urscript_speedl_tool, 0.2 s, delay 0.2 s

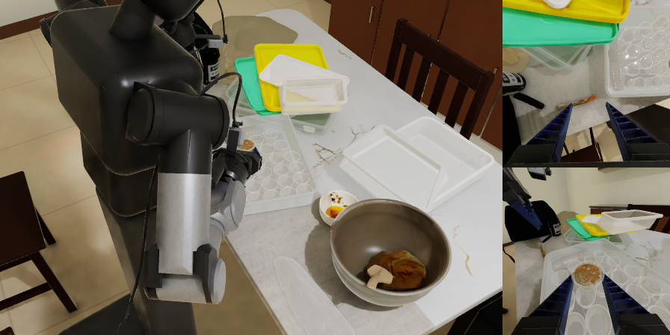R -22 878 981, 19 24 95, 98 1 -20, 51. L -150 837 1207, 35 94 -1, 20 -9 -97, 66. Camera 978, 0 70 72, 100 1 0

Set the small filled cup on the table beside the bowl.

speedl(in_tool([-0.007, 0.056, -0.045, -0.15, 0.01, 0.05]), a=5) # right
rq_move(137) # right
speedl(in_tool([0.000, 0.000, 0.000, 0.00, 0.00, 0.00]), a=5) # left
rq_move(91) # left
